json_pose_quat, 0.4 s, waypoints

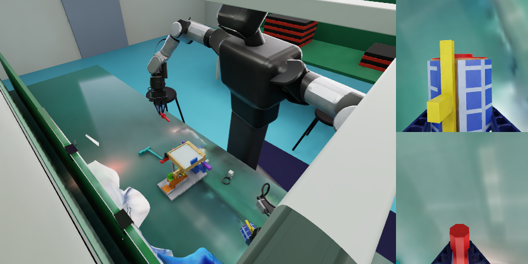R 276 -466 61, 19 30 -94, -98 1 -19, 16. L 313 447 94, 21 -42 -88, -93 18 -31, 54. Camera 644 618 871, -39 -65 -65, -86 51 0
{"right": {"position": [0.276, -0.466, 0.061], "rotation": [0.174, -0.704, 0.687, 0.037], "gripper": 0.016}, "left": {"position": [0.313, 0.447, 0.094], "rotation": [0.048, 0.593, -0.767, 0.239], "gripper": 0.054}}

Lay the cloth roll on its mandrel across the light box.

{"right": {"position": [0.337, -0.335, 0.104], "rotation": [0.279, -0.687, 0.661, -0.117], "gripper": 0.000}, "left": {"position": [0.361, 0.306, 0.157], "rotation": [0.040, 0.631, -0.734, 0.248], "gripper": 0.012}}
